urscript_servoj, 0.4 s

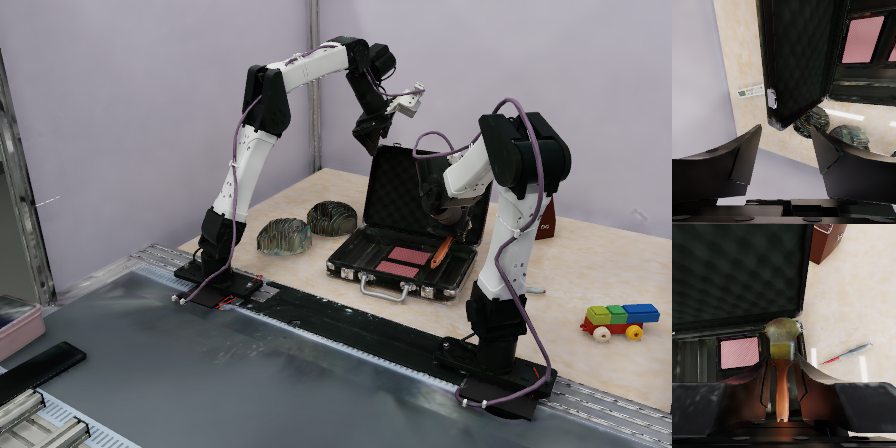R joints 44 83 39 3 38 28, 312 -119 102, 85 -1 -52, -3 -100 -3, 34. L joints -22 118 131 -76 15 64, 431 123 245, 30 -39 -87, -95 -8 -30, 75. Camera -836 -459 670, 79 44 -42, 49 -87 0
servoj([0.7764, 1.4477, 0.6824, 0.0530, 0.6646, 0.4960]) # right
rq_move(163) # right
servoj([-0.3883, 2.0677, 2.2806, -1.3336, 0.2560, 1.1184]) # left
rq_move(51) # left

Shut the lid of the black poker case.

servoj([0.5722, 1.2468, 0.5906, 0.0249, 0.4773, 0.3286]) # right
rq_move(255) # right
servoj([-0.3791, 2.0792, 2.2403, -1.2815, 0.2588, 1.1233]) # left
